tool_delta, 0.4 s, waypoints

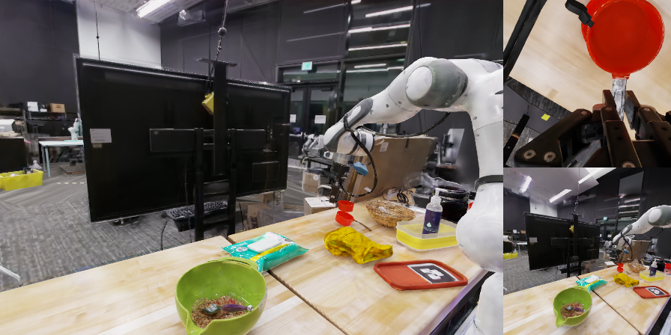R 367 316 1026, -12 99 8, -35 3 -93, 16. Camera 419, 1 18 98, 100 -3 0

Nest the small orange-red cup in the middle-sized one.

R502499505499501500484
